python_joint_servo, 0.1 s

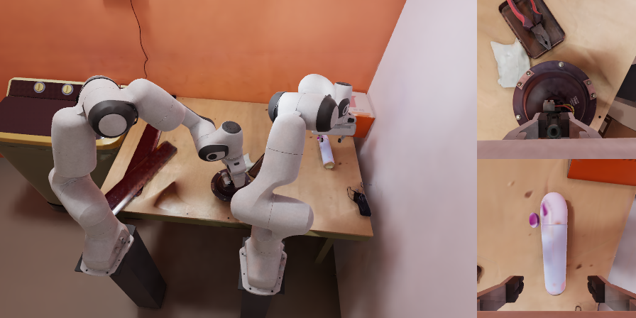R joints -9 40 -19 -95 6 120 12, 561 -604 107, -26 -2 -97, 7 -100 0, 76. L joints -39 20 -18 -128 11 147 42, 289 -151 122, 0 0 -100, -89 -45 -1, 14. Camera -473 -244 1138, 64 5 -76, 10 -99 1
right.servo_j([-0.161, 0.695, -0.336, -1.666, 0.097, 2.102, 0.206])
right.gripper.move(0.076)
left.servo_j([-0.682, 0.343, -0.318, -2.242, 0.197, 2.559, 0.740])
left.gripper.move(0.014)

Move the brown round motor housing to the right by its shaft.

right.servo_j([-0.163, 0.699, -0.333, -1.667, 0.098, 2.108, 0.206])
right.gripper.move(0.078)
left.servo_j([-0.682, 0.343, -0.318, -2.242, 0.198, 2.559, 0.739])
left.gripper.move(0.029)
